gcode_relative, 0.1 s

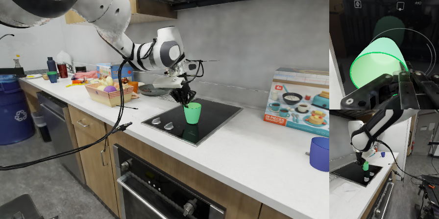R 790 43 64, 25 -12 -96, -1 99 -13, 4. Camera 159 -368 350, 71 60 -37, 65 -76 -1

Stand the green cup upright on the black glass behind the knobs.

G91 G1 X0.4 Y0.1 Z0.7 A0.0 B0.0 C0.0 S0.0
